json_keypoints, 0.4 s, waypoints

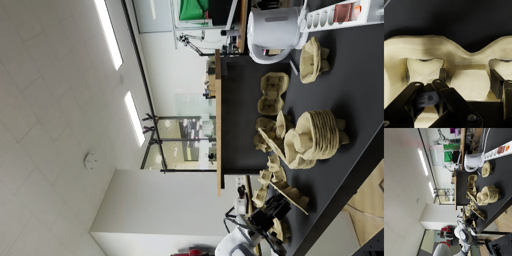R 410 141 44, 51 -47 -72, 70 72 2, 58. Camera -30 -588 298, 73 68 11, 7 9 -99
{"arm": {"points": [349.4, 197.3, 130.6, 383.0, 113.1, 42.9, 437.3, 168.8, 44.7]}}

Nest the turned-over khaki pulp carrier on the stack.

{"arm": {"points": [361.9, 130.8, 241.4, 389.9, 80.0, 134.6, 415.0, 108.5, 134.4]}}
